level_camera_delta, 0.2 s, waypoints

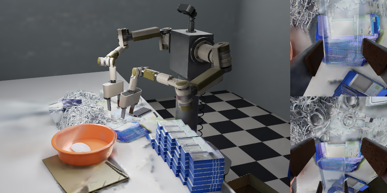R -200 736 1817, 1 100 0, 68 0 74, 78. L -113 748 1718, -20 97 17, 67 0 74, 62. Camera 883, 0 34 94, 100 0 0

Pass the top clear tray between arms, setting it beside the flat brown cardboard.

R490504524500477500495 L519507442500479500498
